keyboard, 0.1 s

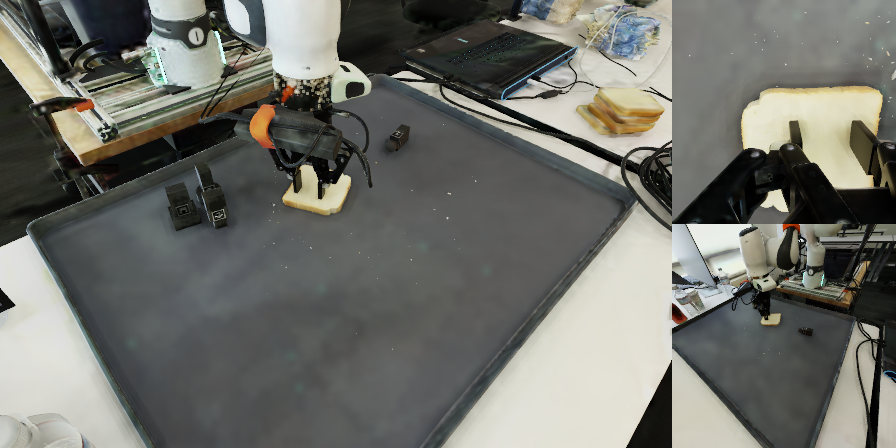R -33 453 523, 0 100 -2, -94 1 35, 41. Camera 466, 2 72 70, 100 -3 0

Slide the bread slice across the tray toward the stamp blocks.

> a1 s4 x1
